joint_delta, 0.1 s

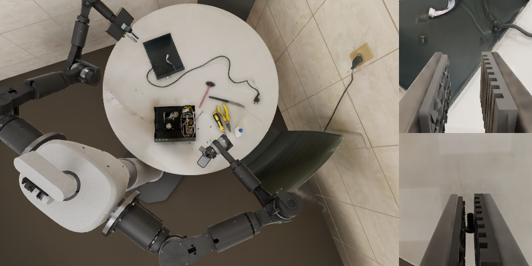R joints -11 56 -15 -106 75 73 -13, 352 -310 63, -1 0 -100, 100 -4 -1, 5. L joints -131 -89 78 -71 -41 111 80, 629 368 139, 5 -71 -71, -100 -7 -1, 15. Camera 298 -293 1338, 10 7 -99, 58 -81 0

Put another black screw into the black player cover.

R490523520526487488499495
